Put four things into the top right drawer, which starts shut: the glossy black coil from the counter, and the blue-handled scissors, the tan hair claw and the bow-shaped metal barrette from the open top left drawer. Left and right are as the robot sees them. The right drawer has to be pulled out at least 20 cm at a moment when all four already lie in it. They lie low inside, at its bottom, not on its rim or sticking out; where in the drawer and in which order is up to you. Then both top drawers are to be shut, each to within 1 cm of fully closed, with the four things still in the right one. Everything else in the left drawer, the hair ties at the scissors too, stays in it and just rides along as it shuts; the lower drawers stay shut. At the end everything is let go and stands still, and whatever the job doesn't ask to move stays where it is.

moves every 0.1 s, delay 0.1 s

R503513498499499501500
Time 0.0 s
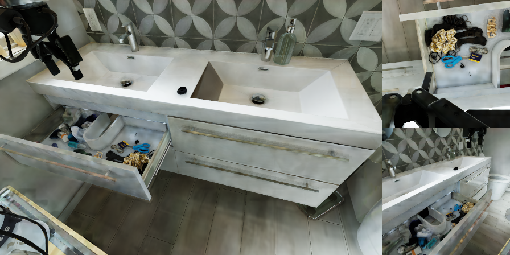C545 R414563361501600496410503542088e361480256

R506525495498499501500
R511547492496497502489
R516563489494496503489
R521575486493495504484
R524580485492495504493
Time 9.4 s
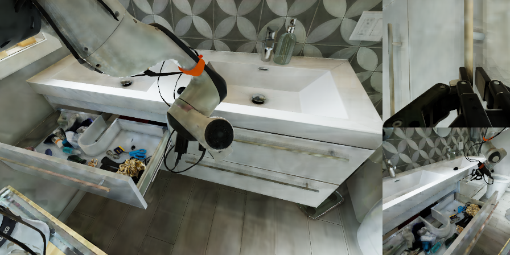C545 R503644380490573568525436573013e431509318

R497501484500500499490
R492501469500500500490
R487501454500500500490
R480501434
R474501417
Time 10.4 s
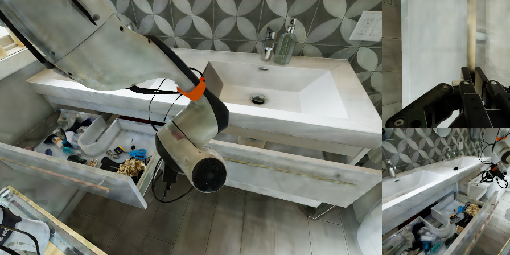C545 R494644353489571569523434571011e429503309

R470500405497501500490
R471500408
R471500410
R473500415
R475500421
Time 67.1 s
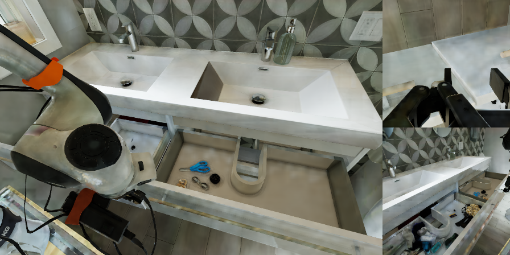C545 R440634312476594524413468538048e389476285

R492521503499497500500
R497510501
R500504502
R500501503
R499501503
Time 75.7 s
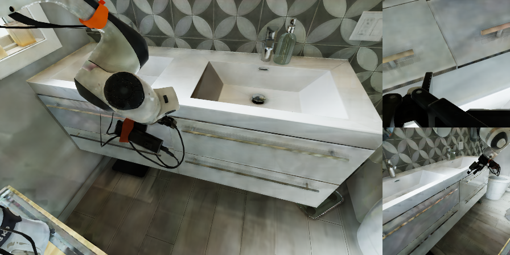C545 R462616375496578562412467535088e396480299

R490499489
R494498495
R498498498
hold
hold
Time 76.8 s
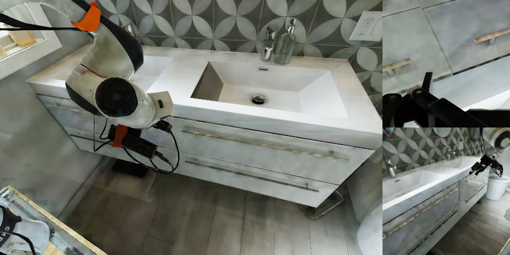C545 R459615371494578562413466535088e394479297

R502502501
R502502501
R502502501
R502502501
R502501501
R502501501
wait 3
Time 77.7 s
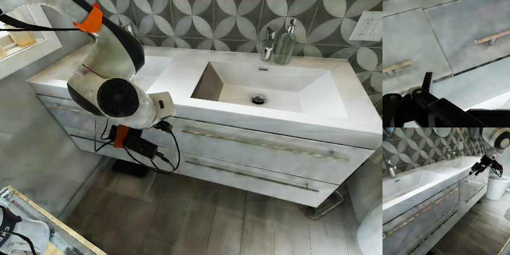C545 R459616371494578562413466535088e394479297

hold
hold
hold
hold
hold
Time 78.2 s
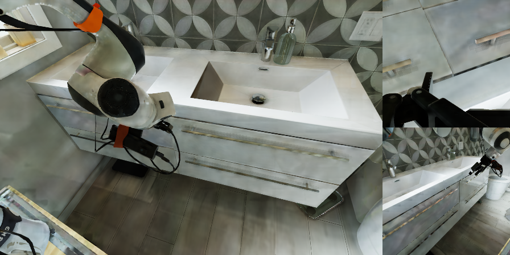C545 R459616371494578562413466535088e394479297

done
